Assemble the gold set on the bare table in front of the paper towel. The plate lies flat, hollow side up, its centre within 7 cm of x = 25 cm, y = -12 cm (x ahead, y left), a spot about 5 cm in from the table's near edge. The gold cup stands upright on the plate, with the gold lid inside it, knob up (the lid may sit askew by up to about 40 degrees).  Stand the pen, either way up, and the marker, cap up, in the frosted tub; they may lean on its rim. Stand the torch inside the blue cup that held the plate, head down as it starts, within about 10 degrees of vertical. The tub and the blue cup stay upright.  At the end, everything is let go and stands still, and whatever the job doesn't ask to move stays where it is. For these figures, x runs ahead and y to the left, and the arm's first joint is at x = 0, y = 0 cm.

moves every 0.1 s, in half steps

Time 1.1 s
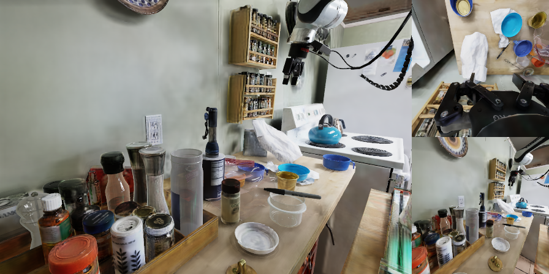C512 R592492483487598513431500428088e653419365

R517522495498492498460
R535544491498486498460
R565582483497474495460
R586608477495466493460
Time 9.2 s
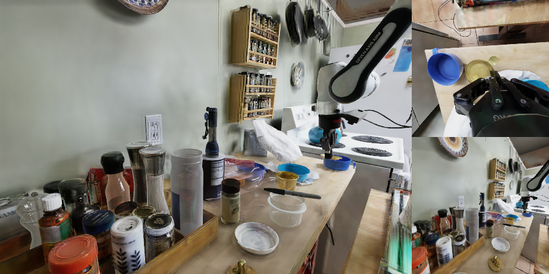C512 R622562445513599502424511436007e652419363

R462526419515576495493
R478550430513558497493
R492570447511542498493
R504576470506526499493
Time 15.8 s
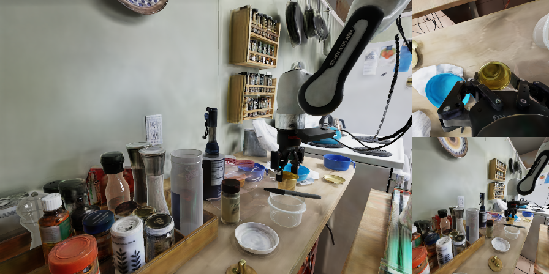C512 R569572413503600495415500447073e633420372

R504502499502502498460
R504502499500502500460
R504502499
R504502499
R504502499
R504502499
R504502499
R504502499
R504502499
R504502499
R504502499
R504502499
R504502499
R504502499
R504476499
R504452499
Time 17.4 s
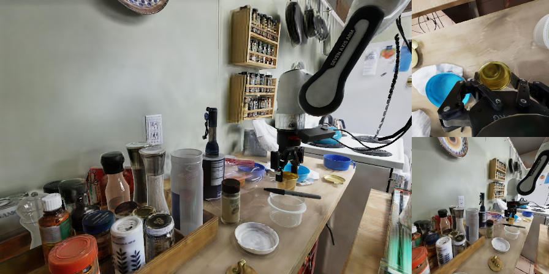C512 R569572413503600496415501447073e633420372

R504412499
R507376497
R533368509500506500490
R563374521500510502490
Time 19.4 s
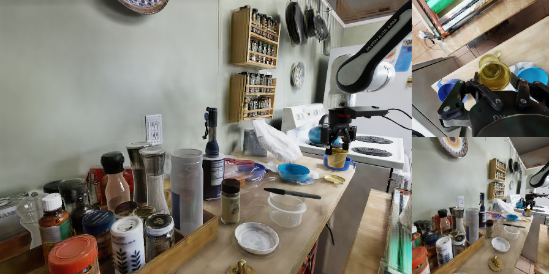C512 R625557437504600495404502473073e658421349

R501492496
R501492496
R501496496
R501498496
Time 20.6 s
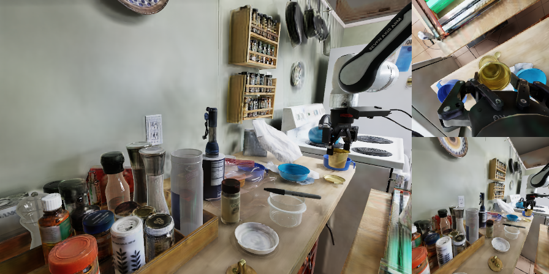C512 R625557436502600496404501472073e659422348

R496582509
R496576509
R496566509
R496554509
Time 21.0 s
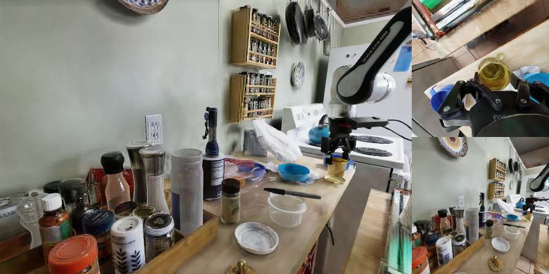C512 R626566436502600495404501472073e654419358

R494546509
R494534509
R494524509
R494516511
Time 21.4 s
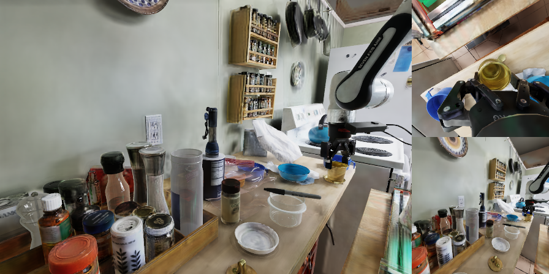C512 R626570436503600494404501472073e652419363

R494512511
R494510511502500502514
R494510509500500500514
R496508507500500500514
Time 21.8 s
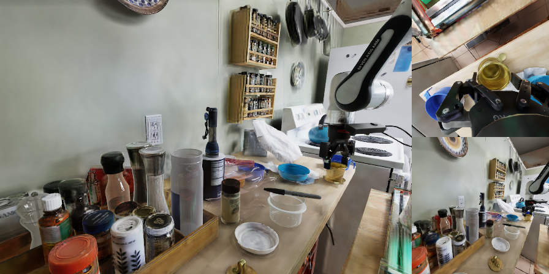C512 R625571436503600495404501471083e651419365

R497506505500500500508
R497504504
hold
hold
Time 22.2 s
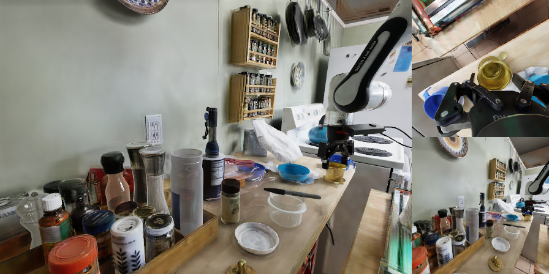C512 R625572437503600495404501471087e650419367

hold
hold
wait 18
R501470496
R501442494500502502500
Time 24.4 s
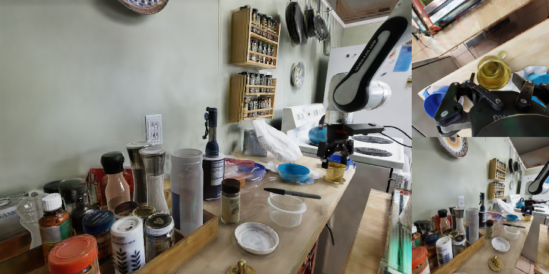C512 R624570437502600495404501471087e651419365

R495406487
R488378481
R436394475502496500500
R390424467502492500500
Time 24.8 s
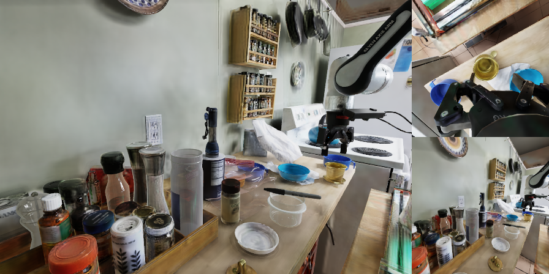C512 R619557435501600495405500469087e658421350

R350458447502488500500
R330482431498488498500
R331494408497488495460
R334498393497488495460
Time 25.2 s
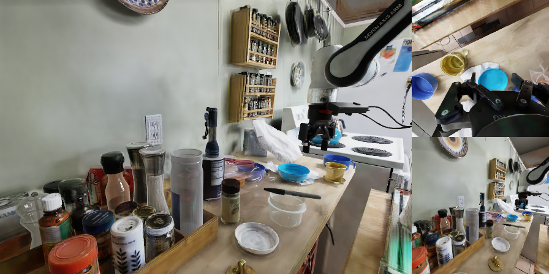C512 R595552424499600498408498461079e661422348

R348500377497488493460
R360500365497488493462
R380500357497488495472
R396500350497488495482
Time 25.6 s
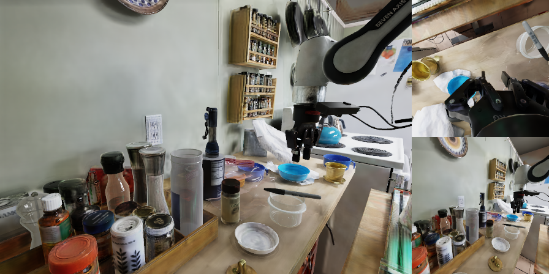C512 R574551403500600499412499453039e661422350

R418500353497488495492
R434500354497488495500
R420502363497488495500
R400502369497488493500
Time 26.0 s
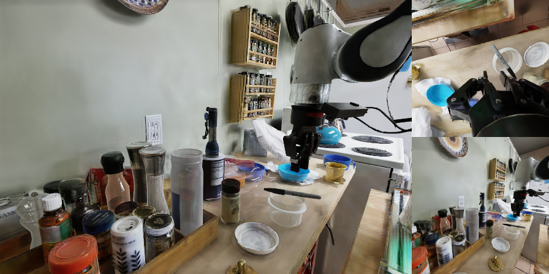C512 R563550381499600500416499445035e660421351

R381508372495490493500
R369518371495490493500
R364530368493492493500
R362538368495492493500
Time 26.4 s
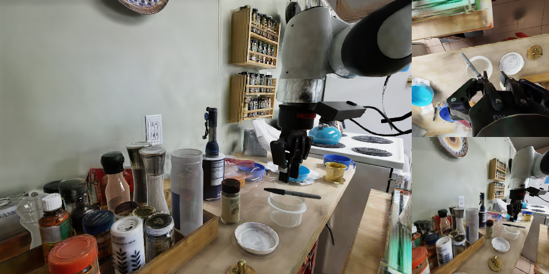C512 R547549362499600500420500440035e648420354

R359544369495492495500
R360546367495492495500
R361546370495492495500
R363544372497492495500
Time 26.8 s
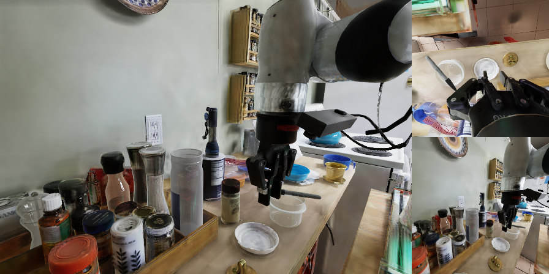C512 R530552343500600500424500435035e629421360

R381542392497494495500
R400540412497496495500
R433532448497500493500
R458526477499502494500
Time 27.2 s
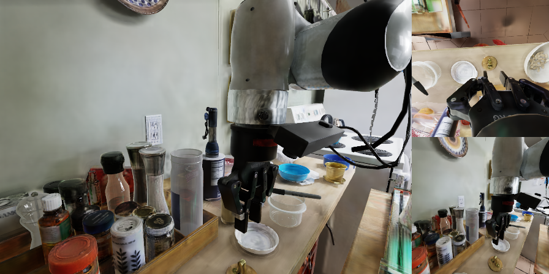C512 R519555331499600498427498432035e614425364

R476518495503502495500
R485514503505502495500
R491512506505502495500
R491510506505502495500
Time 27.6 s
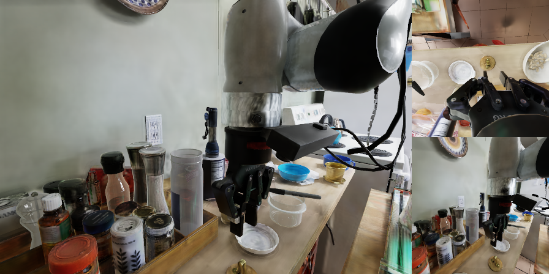C512 R517556330500600498427499432035e611426365

R491512504
R493510503
R496508501
hold
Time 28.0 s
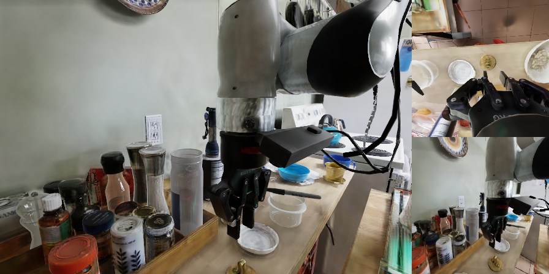C512 R516558330502600499426501433035e609428366

hold
R502496500
R502496500
R502496500
R504496503
R504496503
R504496503
R504496503
R504496503
R504496503
R504496503
R504498503
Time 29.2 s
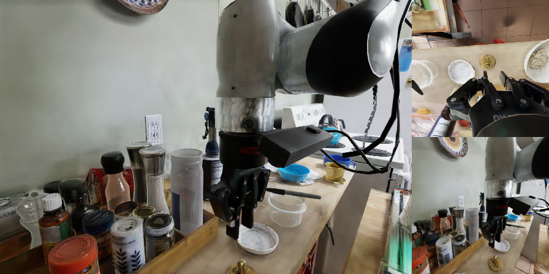C512 R515558330502600499426501433035e608428366

R504500501
R504500501
R504502501
R504502501
hold
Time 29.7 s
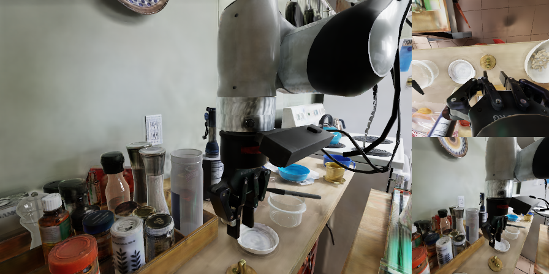C512 R516558330502600499426501433035e609427366

hold
R500526498
R502552498500502502500
R501578496
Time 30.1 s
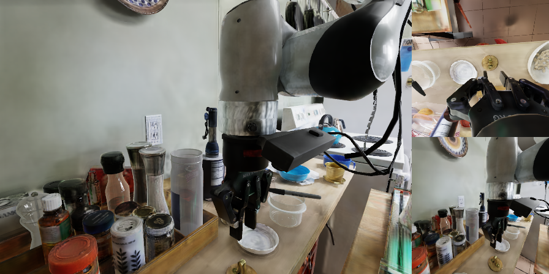C512 R517560331502600500426502433035e608428366

R496598491
R492594488
R489584485493500503500
R485568485495500503500
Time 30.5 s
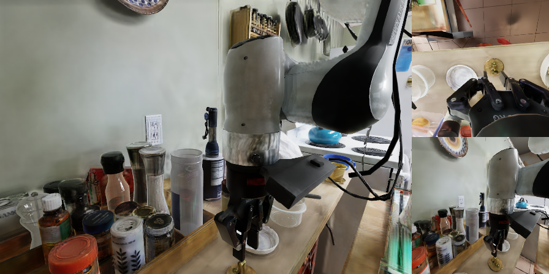C512 R519571332502600500425502433035e602431367

R482556486
R485540485
R483526484
R482518486
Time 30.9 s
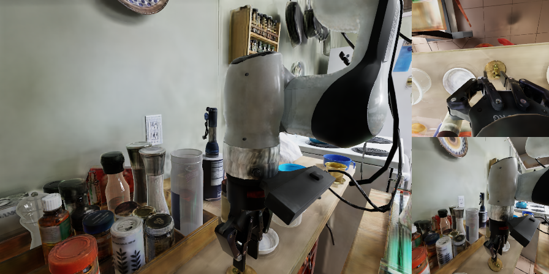C512 R519575332503600500425502433035e600433367

R480514488
R480514488495498503464
R480514488495498503464
R484514489496498501468
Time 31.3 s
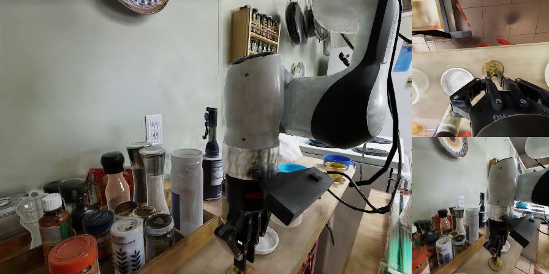C512 R518575331501600500426501433017e599433367

R487512491498500502478
R491510494498500500488
R497510495498500500488
R500510498498500498488
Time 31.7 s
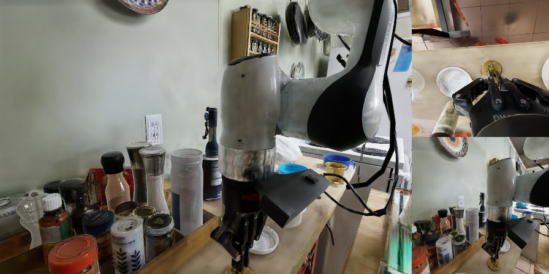C512 R516576330501600499426500433011e598434368

R504510499
R504510499
R506510499
R506510499
R506510499
R506510499
R506510499
R506510499
R506510499
R506510499
R506510499
R506510499
R506482499
R506454499
R523418515
R540386533
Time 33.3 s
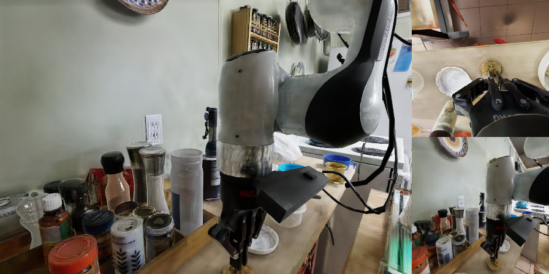C512 R515573330500600497425498434011e600433367

R574370566
R605368593
R634382611506498499490
R651396621508498500490
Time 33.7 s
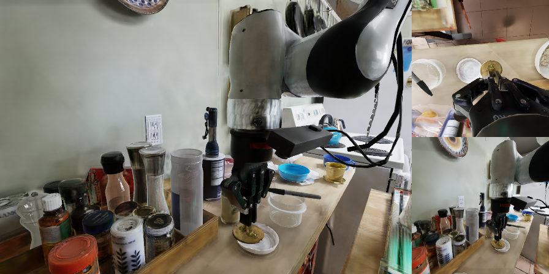C512 R522557340501600495425498434011e617424365

R662416627508498500490
R667432632506498499490
R670452637
R670466637
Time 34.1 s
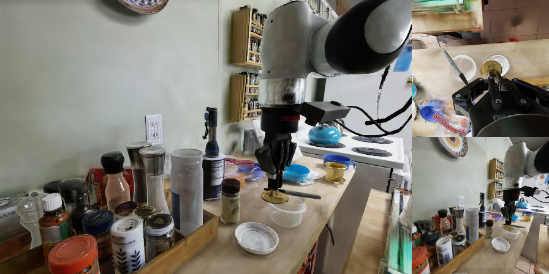C512 R539550356502600497425500433011e638419358

R669480633
R666488626
R639492630
R611494635
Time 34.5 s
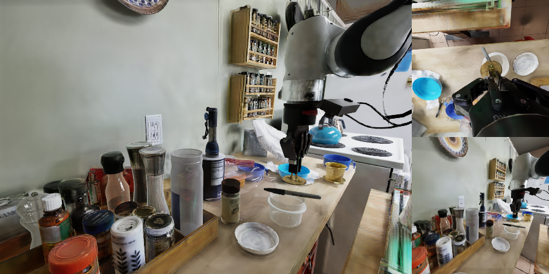C512 R558549376502600499425501433011e657420354

R597494646
R595498656
R610500661498498500490
R624502660
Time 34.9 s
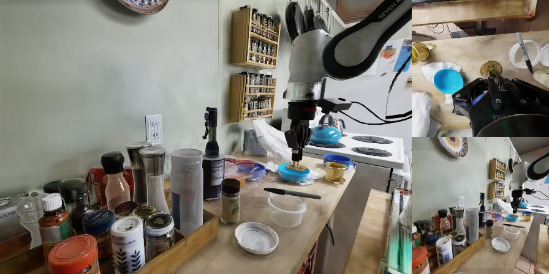C512 R572549403501600498425500434011e660421353

R646502652
R661502641
R674502617498496500490
R682502598
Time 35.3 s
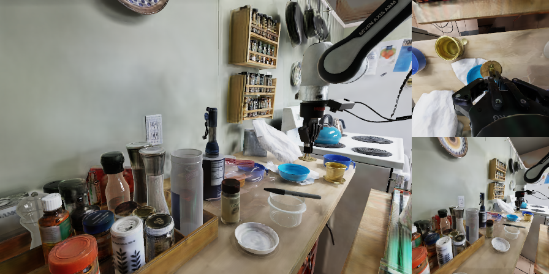C512 R594550428502600497424500435011e661421352

R680500567
R675498544498494502490
R642496517497494504490
R611494498499494504490
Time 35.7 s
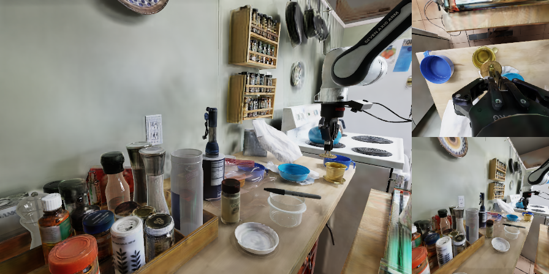C512 R619551439503600496424500435011e662422349

R564492485500494502490
R531492476
R511492474
R507494475
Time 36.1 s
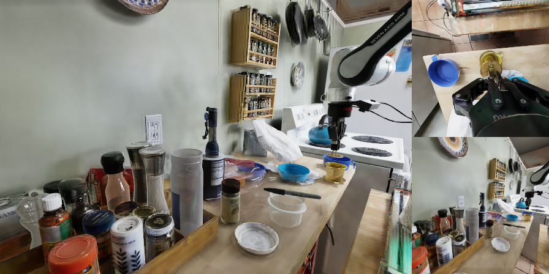C512 R624551439502600497425500434011e663423347

R507494477
R507494477
R506492481
R505492487
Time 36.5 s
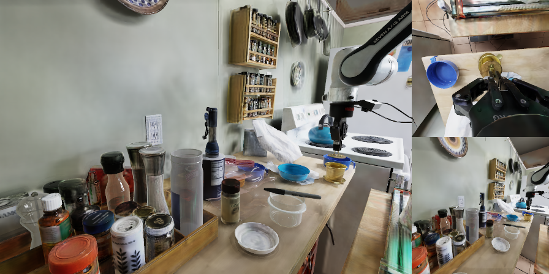C512 R625551437502600496426499433011e664424345

R504494493
hold
hold
hold
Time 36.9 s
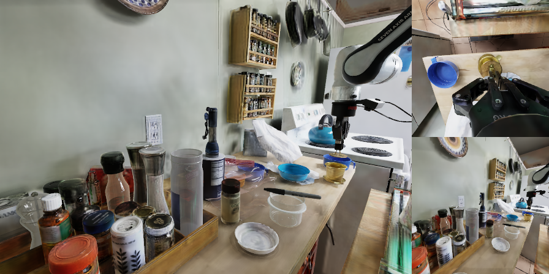C512 R625550436502600497426499433011e665425341

R497502504
R497502504
R497502504
R497502504
R497502504
R497502504
R497502504
R497502504
R497500505
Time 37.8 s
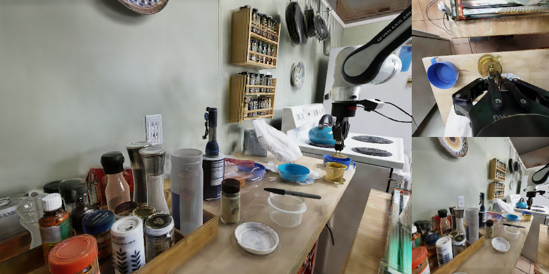C512 R625551436502600496426499433011e665425342

R497500505
R497500504
hold
hold
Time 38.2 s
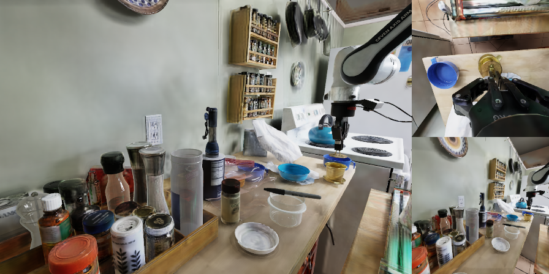C512 R625551436502600496426499433011e664424343

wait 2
R498520502
R496540501
R498552500
R501558494
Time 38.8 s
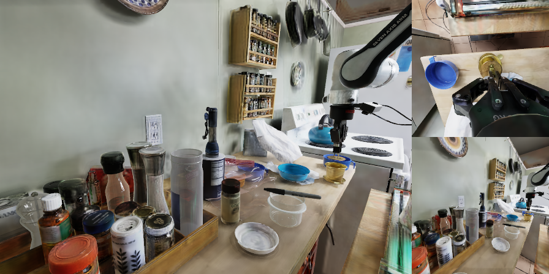C512 R625554437502600497426500433011e663423346

R501552494
R503546495
R503540496
R503536496
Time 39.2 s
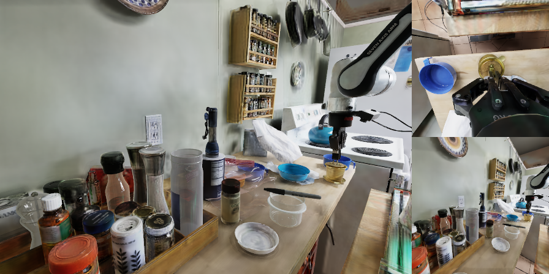C512 R625560437503600496426500433011e659421353

R501526494
R501518494
R501510494
R501510494
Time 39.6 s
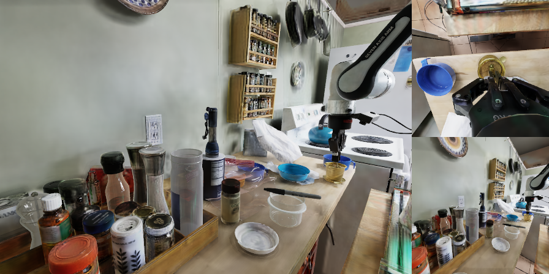C512 R625562437503600496426500433011e658420355

R501510494501500504518
R501510494501500504518
R501508494502500502518
R501506494500500502509
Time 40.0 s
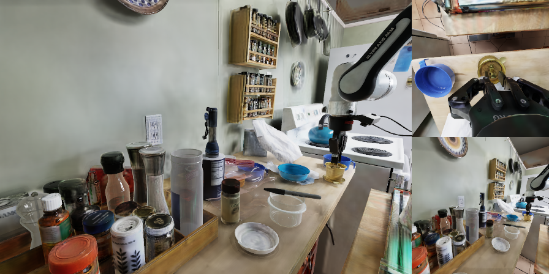C512 R625563437502600496426499433029e658420356

hold
hold
hold
hold
